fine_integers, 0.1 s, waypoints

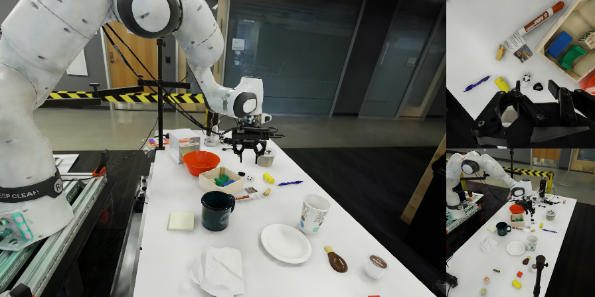R 635 285 116, 13 3 -99, -94 33 -11, 57. Camera 355 -509 531, 18 90 -40, 98 -16 9
63516,28481,11595,-17466,24663,-785,5709

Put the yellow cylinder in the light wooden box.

68401,29247,10607,-20001,22334,-471,5712
